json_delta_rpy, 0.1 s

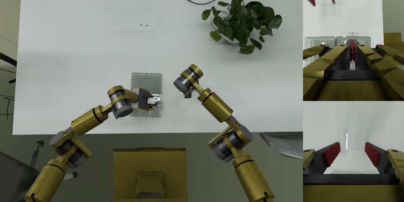R 579 -191 46, 1 -1 -100, -100 -10 -1, 60. L 487 -28 93, -2 -42 -91, -100 5 0, 1. Camera 323 -14 1356, 14 0 -99, -1 -100 0

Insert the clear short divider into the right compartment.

{"right": {"grip": 0.73}, "left": {"position": {"x": 0.5, "y": 0.9, "z": -0.5}, "rotation": {"roll": -0.2, "pitch": -0.1, "yaw": 0.3}, "grip": 0.00}}
